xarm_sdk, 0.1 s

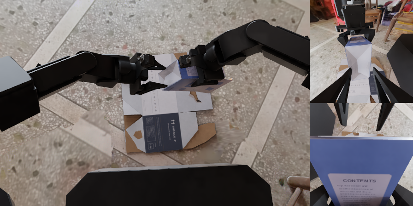R 464 -86 309, -7 42 -90, 99 16 0, 64. L 449 8 342, 1 -91 -42, -100 -1 -2, 51. Camera 226 64 950, 23 -5 -97, -5 -100 4
right.set_servo_cartesian([464.2, -86.1, 309.3, 180.0, -25.5, 99.5])
right.set_gripper_position(543)
left.set_servo_cartesian([449.1, 8.2, 341.8, -177.4, -65.1, -92.0])
left.set_gripper_position(431)

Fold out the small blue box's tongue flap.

right.set_servo_cartesian([465.2, -88.8, 308.1, 179.9, -25.0, 99.5])
right.set_gripper_position(429)
left.set_servo_cartesian([447.2, -0.5, 337.2, -178.0, -64.8, -91.8])
left.set_gripper_position(435)
